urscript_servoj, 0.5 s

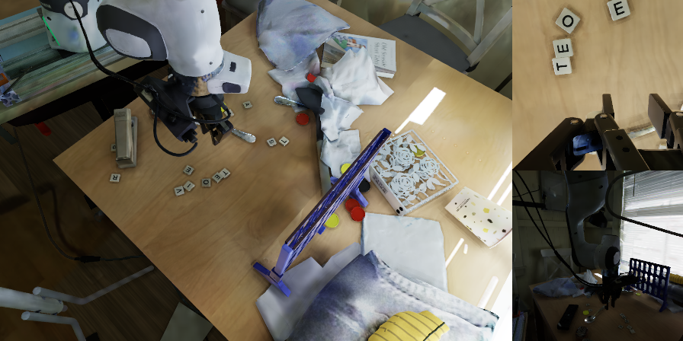R joints -32 22 38 -141 -37 157 -56, 463 97 67, 2 -1 -100, -99 -10 -2, 37. Camera 844 -68 676, -37 28 -89, 58 81 2
servoj([-0.5568, 0.3890, 0.6719, -2.4570, -0.6537, 2.7315, -0.9781])
rq_move(149)

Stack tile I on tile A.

servoj([-0.6964, 0.4535, 0.6906, -2.3583, -0.6251, 2.6525, -1.3075])
rq_move(151)
